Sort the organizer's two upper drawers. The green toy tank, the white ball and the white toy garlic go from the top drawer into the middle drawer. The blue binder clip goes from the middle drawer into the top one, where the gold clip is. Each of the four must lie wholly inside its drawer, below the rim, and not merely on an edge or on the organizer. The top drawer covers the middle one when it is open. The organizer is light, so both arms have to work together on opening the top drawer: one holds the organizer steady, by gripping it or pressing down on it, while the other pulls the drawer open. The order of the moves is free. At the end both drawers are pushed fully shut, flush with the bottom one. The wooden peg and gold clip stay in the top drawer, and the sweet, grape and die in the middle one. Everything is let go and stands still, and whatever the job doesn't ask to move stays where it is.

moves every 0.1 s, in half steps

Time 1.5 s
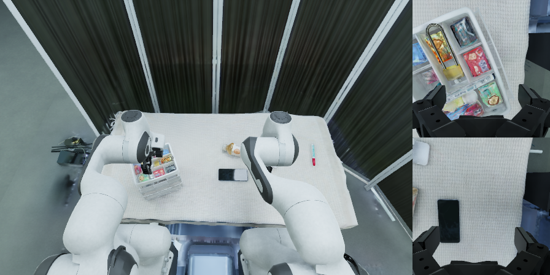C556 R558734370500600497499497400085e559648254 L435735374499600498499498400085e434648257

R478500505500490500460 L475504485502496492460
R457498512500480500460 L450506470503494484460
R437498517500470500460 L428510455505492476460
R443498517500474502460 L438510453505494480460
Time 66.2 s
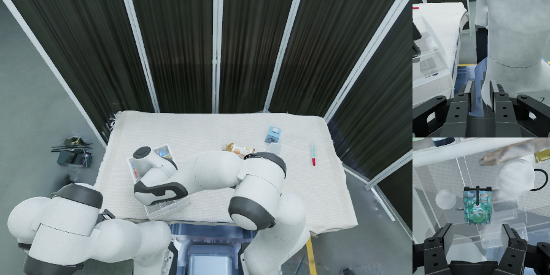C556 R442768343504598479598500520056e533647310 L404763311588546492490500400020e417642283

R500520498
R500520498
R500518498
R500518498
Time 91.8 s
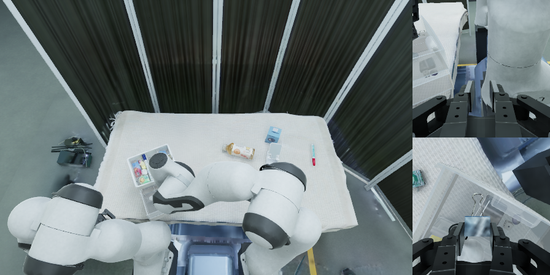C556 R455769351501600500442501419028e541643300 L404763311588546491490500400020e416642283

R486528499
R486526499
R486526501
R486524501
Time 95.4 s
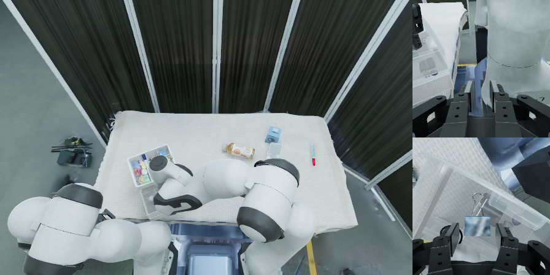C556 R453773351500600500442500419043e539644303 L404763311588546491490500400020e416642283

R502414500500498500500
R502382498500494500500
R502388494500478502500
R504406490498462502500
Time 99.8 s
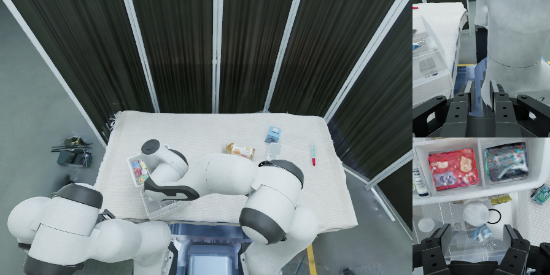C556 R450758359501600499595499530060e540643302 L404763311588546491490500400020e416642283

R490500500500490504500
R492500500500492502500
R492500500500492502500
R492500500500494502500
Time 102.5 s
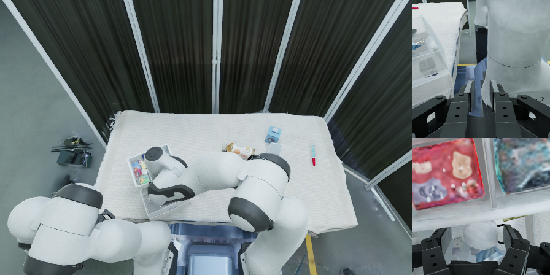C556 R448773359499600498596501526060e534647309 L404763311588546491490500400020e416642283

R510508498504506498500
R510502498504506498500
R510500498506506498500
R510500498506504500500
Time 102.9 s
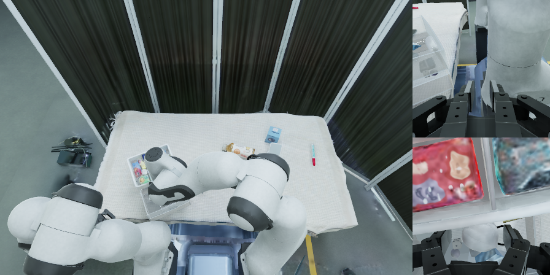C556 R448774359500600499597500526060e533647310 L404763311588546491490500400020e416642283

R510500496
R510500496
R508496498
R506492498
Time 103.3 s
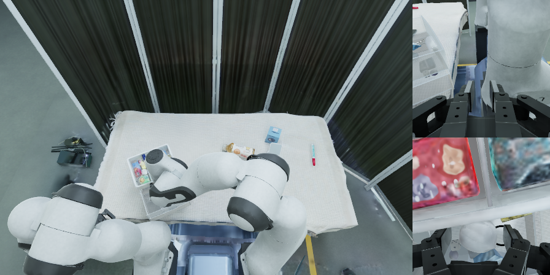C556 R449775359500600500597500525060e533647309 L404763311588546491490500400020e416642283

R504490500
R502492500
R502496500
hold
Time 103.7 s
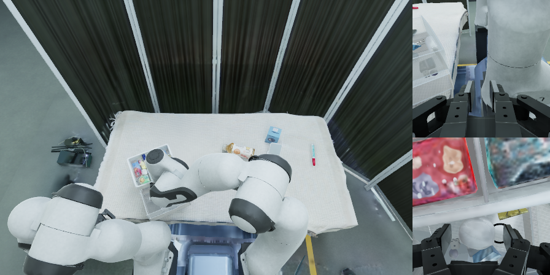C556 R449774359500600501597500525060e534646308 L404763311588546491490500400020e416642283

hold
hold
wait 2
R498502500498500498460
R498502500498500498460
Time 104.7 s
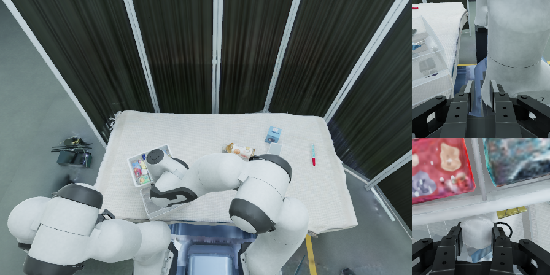C556 R449774359500600500597500525029e534646308 L404763311588546491490500400020e416642283

R498500500498500500471
R496500502
R496500502
R496500502
R496502502
R496480500
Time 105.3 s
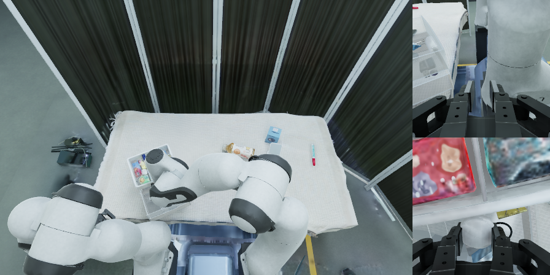C556 R449774359500600500597500524029e534646308 L404763311588546491490500400020e416642283

R498458500
R498416500
R502380498
R508360496
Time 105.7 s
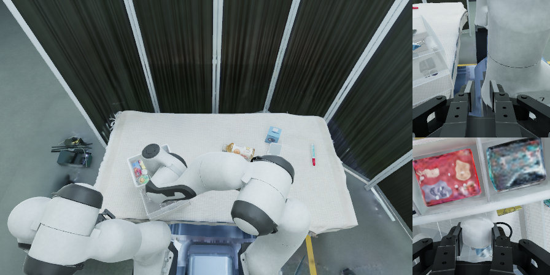C556 R448765360502600499597499523029e537645306 L404763311588546491490500400020e416642283

R516354491
R544374492
R570398493500494504490
R589438512500492504490
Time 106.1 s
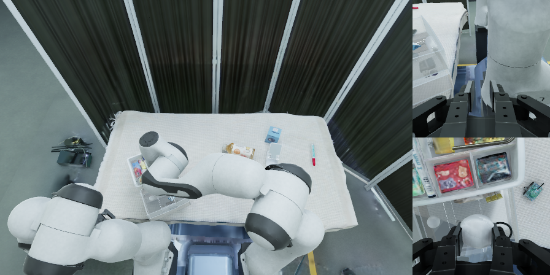C556 R452746361502600500597498524029e544642298 L404763311588546491490500400020e416642283

R597470527498492504490
R596492531498494504490
R580502546498494504490
R563502555498494504490
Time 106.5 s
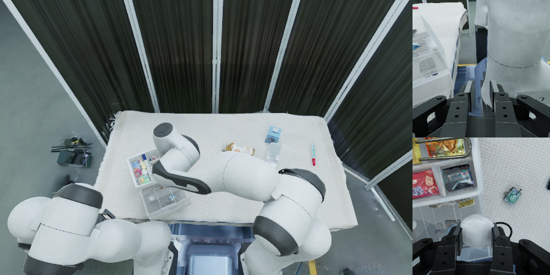C556 R464744369502600500596498526029e549641295 L404763311588546491490500400020e416642283

R549500566498492504490
R532498548498494504490
R529498557500494504490
R525500565500492504490
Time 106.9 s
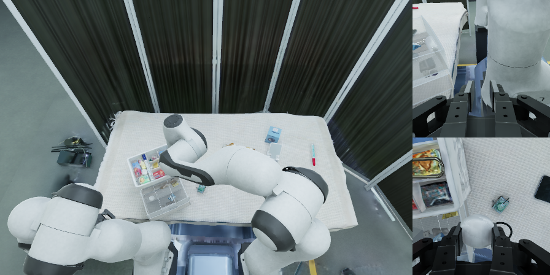C556 R470743378501600500596499528029e549641297 L404763311588546491490500400020e416642283

R530500579500490504490
R523502565500492502490
R531508567500492502490
R539514566500492500490
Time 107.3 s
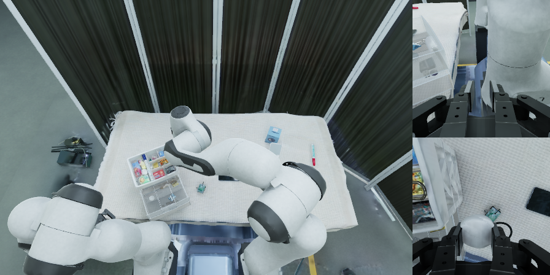C556 R475744387500600499596500529029e548642301 L404763311588546491490500400020e416642283

R550516572500490500490
R541512558502492500490
R532534546502494500490
R522556535504494502490
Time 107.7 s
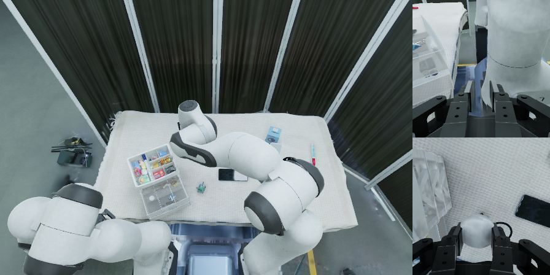C556 R481747395500600498595500530029e547643305 L404763311588546491490500400020e416642283

R511580523504494502490
R509598516504494500490
R510586508504494500490
R510586504504494500490
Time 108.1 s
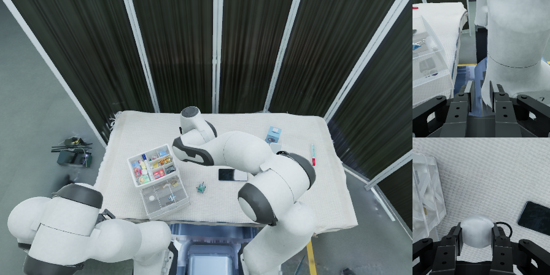C556 R482760397501600497595500531029e544645311 L404763311588546491490500400020e416642283

R508586504506494502490
R510576504506494502490
R510582502506494502490
R510588502504496500490
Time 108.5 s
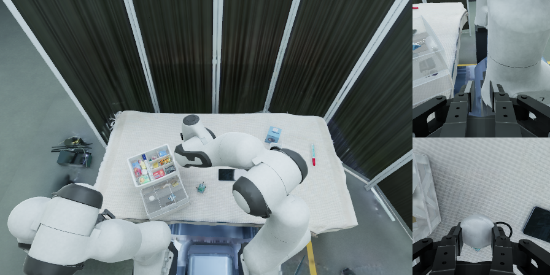C556 R482772397500600498595500532029e541647317 L404763311588546491490500400020e416642283

R510580504504496500490
R508586504504496500490
R508588506506496502490
R508582504506498502490
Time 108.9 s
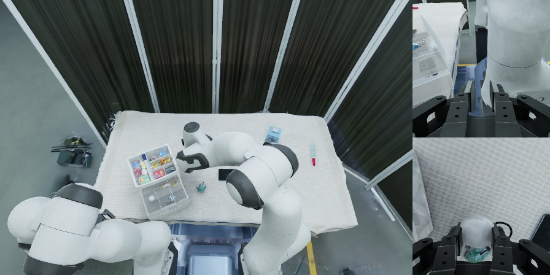C556 R482785397500600497595501532029e537651324 L404763311588546491490500400020e416642283

R508582504506498502490
R508576504
R508566504506498500490
R508544504
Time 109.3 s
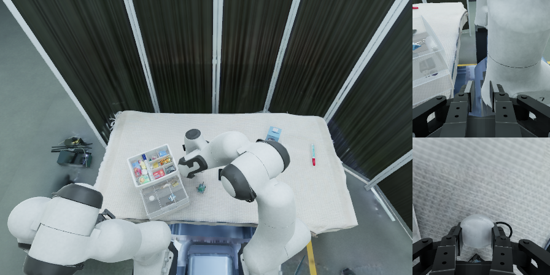C556 R482796397500600497594501533029e534655329 L404763311588546491490500400020e416642283

R506534504
R504528506506500500490
R504524508506500502490
R504524508506502502490
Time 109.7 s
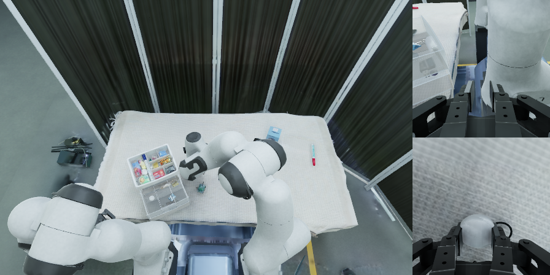C556 R482801396500600497594501534029e532657332 L404763311588546491490500400020e416642283

R504522510506502500490
R504520510506500500490
R502518510506500500490
R500518510506500502490
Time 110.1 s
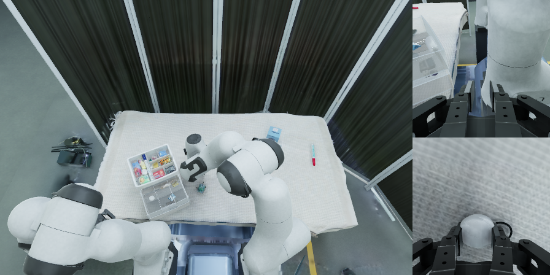C556 R483805396500600497594501534029e531659334 L404763311588546491490500400020e416642283

R500516510506500502490
R500512510506500500490
R500506510506500500490
R501502512506500500490
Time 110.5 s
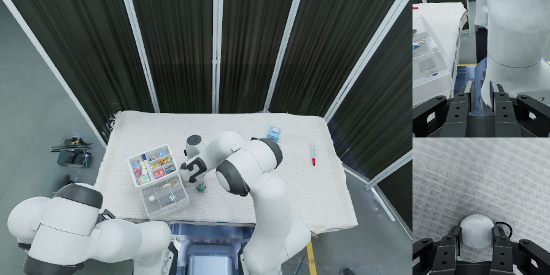C556 R483807396500600497594501534029e531660335 L404763311588546491490500400020e416642283

R501500512506502502490
R500498510506502500490
R502500510506502500490
R502500508
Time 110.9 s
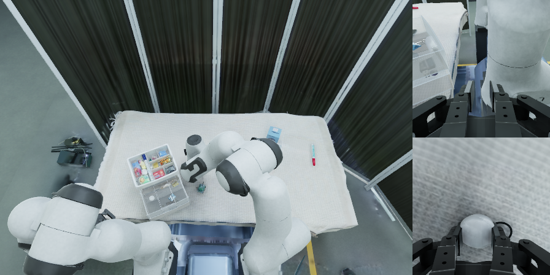C556 R483807397500600498594500533029e531660335 L404763311588546491490500400020e416642283

hold
hold
R498500496
R500500496
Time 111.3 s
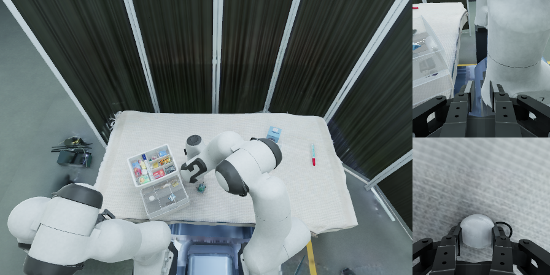C556 R483807398500600499594500533029e530660335 L404763311588546491490500400020e416642283

R500500496
hold
R504500498
R504500498
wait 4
Re527500515
Re552502532
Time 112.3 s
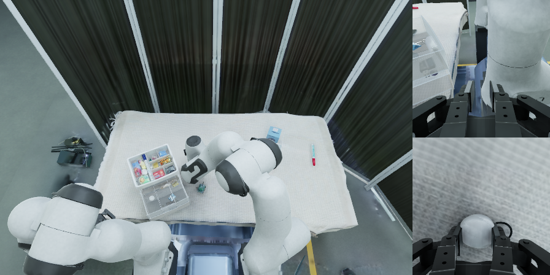C556 R483807397501600500594499533029e532661336 L404763311588546491490500400020e416642283

Re576508546
Re587514554
R504500504e589520556
R500502506e587528554
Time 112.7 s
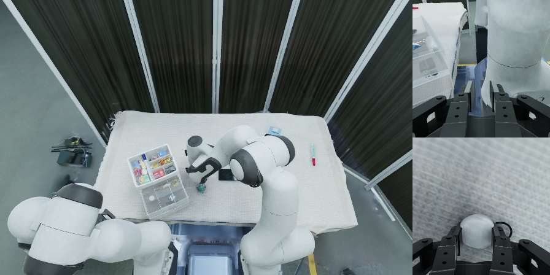C556 R484807397500600499594500533029e543662342 L404763311588546491490500400020e416642283

R492500506e585534554
R486500509e583540552
R486500509e585544550
R492500508e586548548
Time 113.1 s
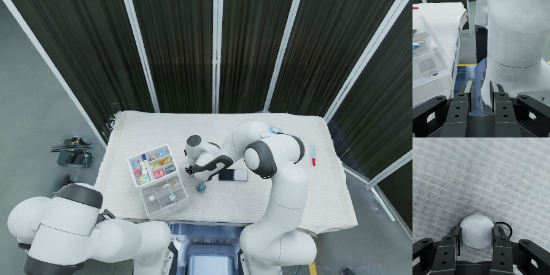C556 R483807397501600499594499533029e555667349 L404763311588546491490500400020e416642283

R496500506e588552544
R500498504e588554540
hold
hold
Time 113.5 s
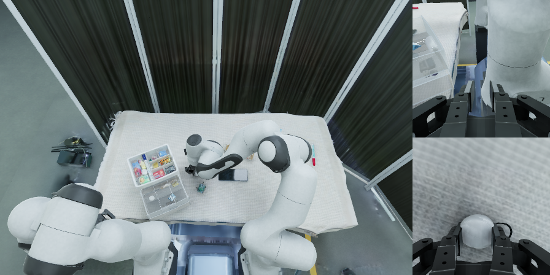C556 R482807398499600498595501532029e565674355 L404763311588546491490500400020e416642283

R504498500
R504496498
R504494498504498496490
R504494498
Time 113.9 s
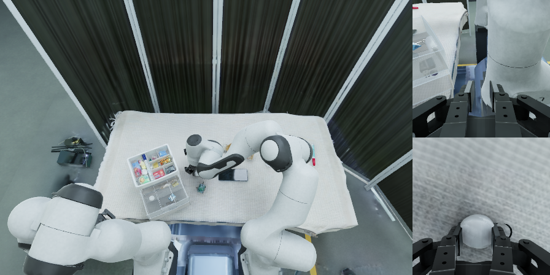C556 R482807398500600499595501533029e567675356 L404763311588546491490500400020e416642283

R506496498
R506498500
R506498500
R506498500
R506498500
R506498500
R506498498
R504498498
R504498498
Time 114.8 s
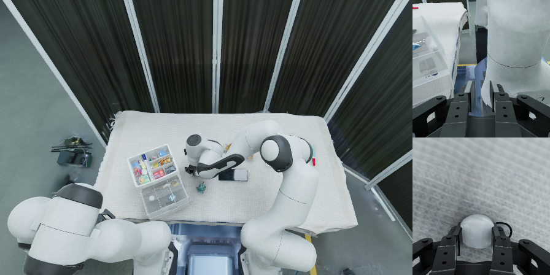C556 R483807398500600499594500533029e567675356 L404763311588546491490500400020e416642283

R502498498
hold
hold
hold
hold
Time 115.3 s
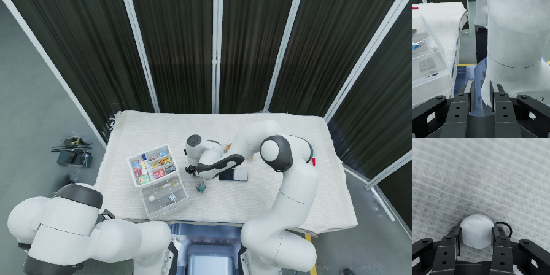C556 R483807397501600499594500533029e567675355 L404763311588546491490500400020e416642283

hold
hold
hold
R498500500500500502521
R498500500500500502521
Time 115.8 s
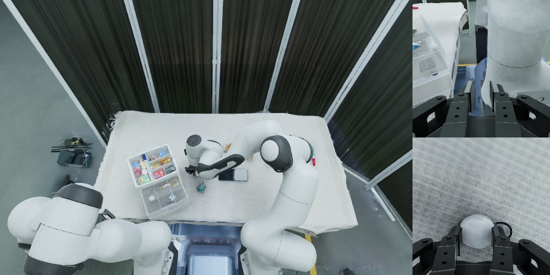C556 R483807398501600500594500533032e567675355 L404763311588546491490500400020e416642283

R498500500500500502521
R498500500500500502515
hold
hold
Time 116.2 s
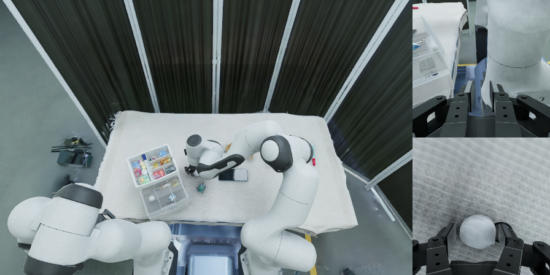C556 R483807398500600500594500533050e567675355 L404763311588546491490500400020e416642283

hold
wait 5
R500478500
R500454500
R502414500
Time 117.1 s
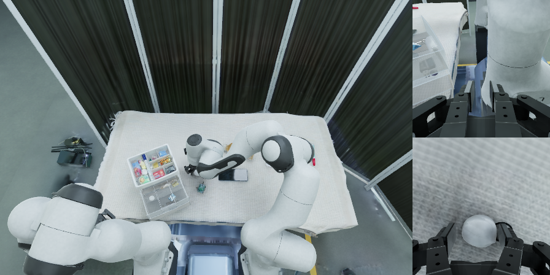C556 R482804398499600500594501533050e568673354 L404763311588546491490500400020e416642283

R506382496
R510360494
R514352493498496494500
R514354491498496494500
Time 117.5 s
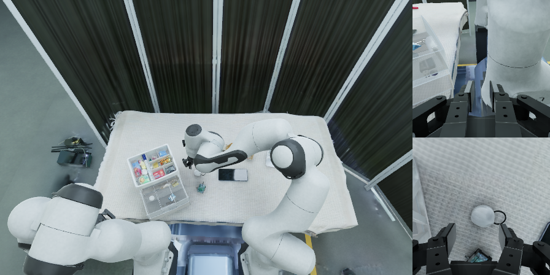C556 R481787399497600501595502532050e572665347 L404763311588546491490500400020e416642283

R513358489498496494500
R511368481498498494500
R509376474496498496500
R502396450498488498484
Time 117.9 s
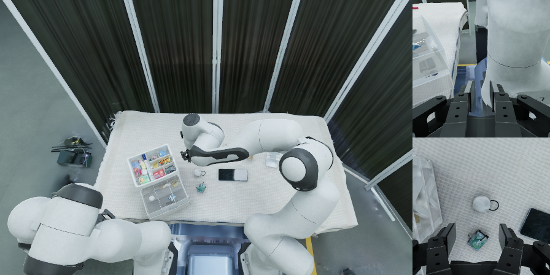C556 R482766398499600502595500532050e574656336 L404763311588546491490500400020e416642283

R497412432500476502484
R494440412502468502484
R493460402502466504500
R493474402502466504500
